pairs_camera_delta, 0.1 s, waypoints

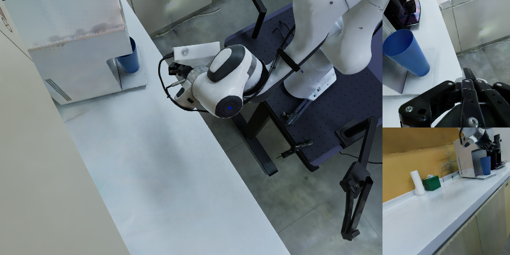R -38 -218 970, -38 -50 78, 93 -20 32, 1. Camera 1082, 0 -29 -96

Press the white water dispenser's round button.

position x=-21 y=-30 z=-6 rotation rx=+6.2 ry=-3.4 rz=-11.9 grip=-1
